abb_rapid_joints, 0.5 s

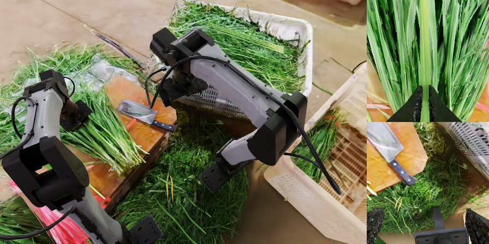R joints 6 78 78 -80 3 16, 249 -189 498, 17 -3 -99, -17 -98 0, 94. L joints -12 124 105 -65 -1 -22, 433 123 376, 10 0 -100, 17 -98 2, 10. Camera -41 12 1066, 34 -24 -91, -60 -80 -1
T_ROB_R: MoveAbsJ [6.4,78.2,78.0,-80.3,2.8,15.7], vmax, fine, tool0;
T_ROB_R: g_MoveTo 93.7;
T_ROB_L: MoveAbsJ [-12.3,123.6,104.9,-65.4,-1.3,-22.5], vmax, fine, tool0;
T_ROB_L: g_MoveTo 10.0;

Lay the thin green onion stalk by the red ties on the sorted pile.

T_ROB_L: MoveAbsJ [-12.3,123.9,104.4,-64.2,-2.7,-22.3], vmax, fine, tool0;
T_ROB_L: g_MoveTo 8.4;
